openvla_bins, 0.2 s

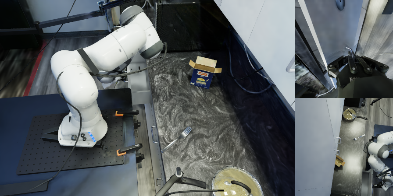R -161 -129 1442, 54 23 81, -79 47 39, 9. Camera 869, 0 -66 -75

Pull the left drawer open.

107 130 126 129 123 131 0
